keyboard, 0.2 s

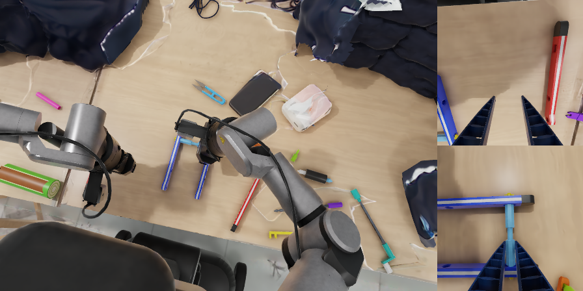R -50 893 204, -41 91 11, 26 0 97, 13. L -274 859 139, -4 100 -5, -97 -2 25, 39. Camera 911, 0 98 22, 100 0 0

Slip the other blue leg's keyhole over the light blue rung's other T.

R> x13 L> a48 r4 s13 k5 j1
